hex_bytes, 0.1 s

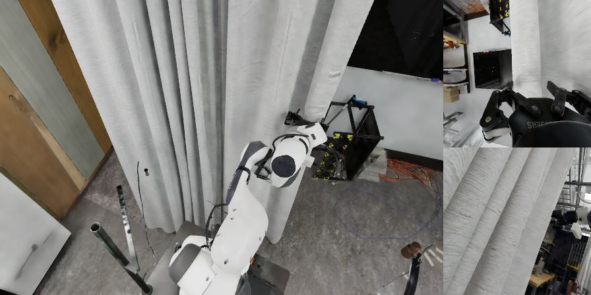R 333 751 720, 46 27 84, -87 -1 49, 88. Camera 1437, 0 80 60, 100 0 0

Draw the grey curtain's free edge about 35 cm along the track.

7F97FC819800800800000
